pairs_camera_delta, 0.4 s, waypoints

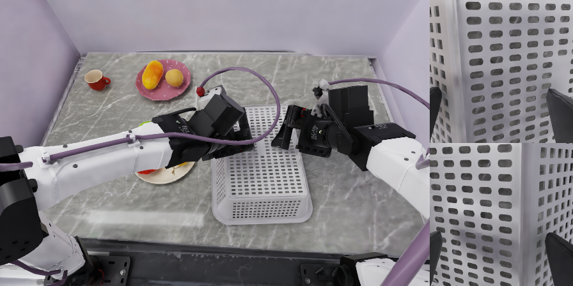R 193 3 645, -33 -11 94, 92 18 35, 86. L 50 6 645, 37 -14 92, 89 -23 -40, 85. Camera 680, -3 -49 -87

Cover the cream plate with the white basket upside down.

R: position x=-22 y=-5 z=-22 rotation rx=+0.3 ry=-5.7 rz=-0.3 grip=+1 | L: position x=+20 y=-9 z=-27 rotation rx=+0.8 ry=+3.9 rz=-1.1 grip=+1
